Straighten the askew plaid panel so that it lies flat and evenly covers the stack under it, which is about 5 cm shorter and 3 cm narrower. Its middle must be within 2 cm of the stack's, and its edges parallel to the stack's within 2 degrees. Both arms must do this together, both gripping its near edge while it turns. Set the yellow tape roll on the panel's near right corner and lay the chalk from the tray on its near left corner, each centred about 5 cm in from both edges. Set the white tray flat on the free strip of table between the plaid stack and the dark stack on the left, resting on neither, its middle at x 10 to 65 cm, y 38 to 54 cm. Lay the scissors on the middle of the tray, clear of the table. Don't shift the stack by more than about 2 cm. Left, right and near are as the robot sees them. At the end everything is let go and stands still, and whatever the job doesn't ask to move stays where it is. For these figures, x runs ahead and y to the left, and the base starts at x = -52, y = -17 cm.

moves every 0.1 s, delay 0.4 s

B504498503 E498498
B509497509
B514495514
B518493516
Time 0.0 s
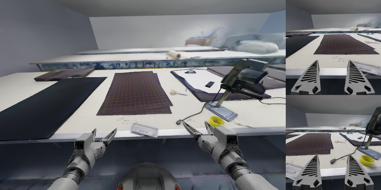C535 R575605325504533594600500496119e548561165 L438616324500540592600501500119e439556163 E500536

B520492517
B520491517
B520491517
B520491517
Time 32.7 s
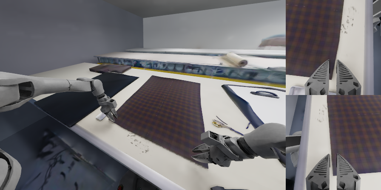C535 R572637296469593521557500582028e618562202 L431643370523597493474499403029e398515303 E500536

R520501482499511501505e480488470 L487499512500489500500
R524500478500514501505 L484501512500485499500
R518500482500511501500 L487501511500488500500
R519500481499511501507 L486502509500488500500
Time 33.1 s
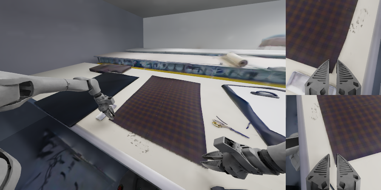C535 R580637291472593525568501573028e611560189 L427643374524597496489499401029e398515303 E500536

R525499480500514501507 L485502512500485499500
R519500482500512501500 L486502509499488500500
R519500481500512501508 L486502509499488500500
R523499478500513501508 L486501512500486499500
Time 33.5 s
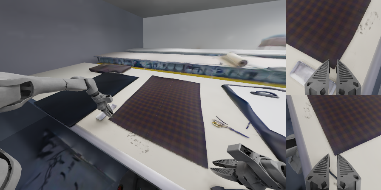C535 R590636283477593530580501560033e600557177 L422643379526597501508499400029e398516303 E500536

R520500481499511501505 L486503509500488500500
R520501480499511501506 L487503508500488500500
R523500477500514501505 L486502510500486499500
R519500480500512501500 L487502508500488500500
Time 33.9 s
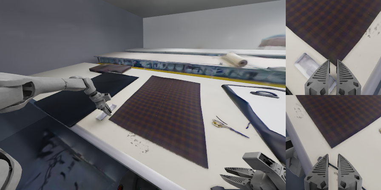C535 R598636277481592533588501547041e591555171 L417643384527596505524499403029e399517303 E500536

R520500480500512501500e480492492 L487503508499488500500
R524500477501513501500e479492492 L487502510500486499500
R522501478500512501500 L486503508500487500500
R522501478500512501500 L487504506499488500500
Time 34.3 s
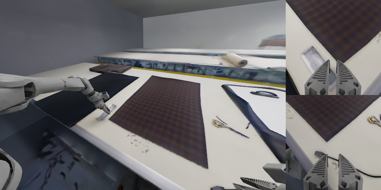C535 R607636269487592536595501532046e581553166 L412643388527596511541499409029e399518304 E500536

R524501476500513501500 L486503508500486500500
R522501478501512501500 L487503507500487500500
R521501479501511501500 L487503506499488500500
R523501477501512501500 L486504507500487500500
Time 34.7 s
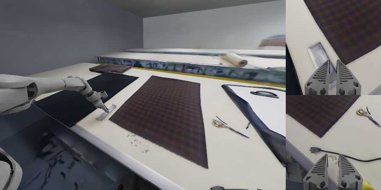C535 R616636261493592538599501516046e573551163 L408643392525595516556499417029e399518304 E500536

R521501478501512501500 L488504507500488500500
R520501478501512501500 L487504505499488499500
R522501477501512501500 L487504507500487499500
R521502477501511501500 L488504506500488500500
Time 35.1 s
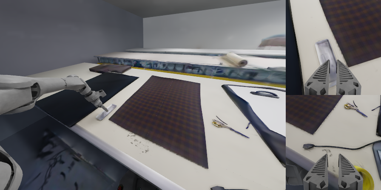C535 R626636251499592539600501499046e567551163 L403644397523595521570499429029e401519306 E500536

R512502486501508501500 L492504501499493500500
R509501490501506501500e500496499 L494503501499494500500
R510501489500506501500e501495498 L494503502499493500500
R511501487499505500500 L494503501499494500500
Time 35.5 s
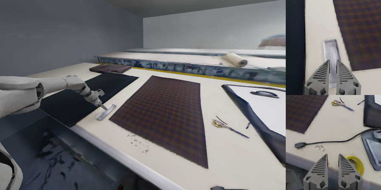C535 R636636241506592539599501484046e563552163 L398644401520595526581499442029e402521307 E500536

R508501490500505501500 L495503500500495500500
R506501491501505501500 L496502500500496500500
R504501493501504501500 L497502499499497500500
R503501496501503501500 L497502499499497500500
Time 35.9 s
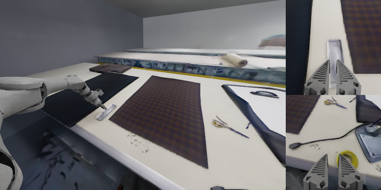C535 R641637237509592539597501476046e562552163 L396645402518595527586499449029e403522308 E500536

R503500498 L498502499
R502500498500502501500e502495498 L497502499499498500500
R501500498e502494498 L498502499499497500500
R502501495500502501500 L499502499e497503498
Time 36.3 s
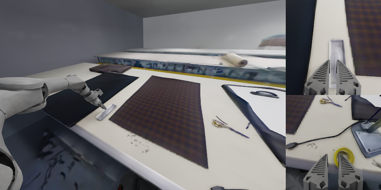C535 R643637233511592538596501471046e562552163 L394645403516594529589499454029e404522308 E500536

R501501497 L499502498e497503498
L496507493
L496504495
R499500502 L497503496
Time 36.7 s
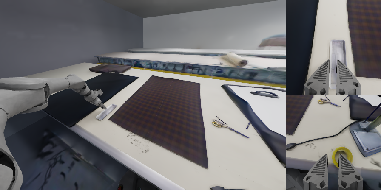C535 R645637231511592538595501468046e563551163 L395644405516594530590498456029e405523309 E500536

R499500502
hold
hold
hold
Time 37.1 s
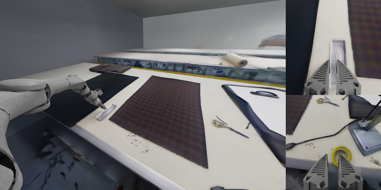C535 R645637231511592538595502468046e563551163 L393645404515595529590498457029e404524309 E500536

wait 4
R499509500
R499516500
R499517500
R500510501
R500509501
R500510500
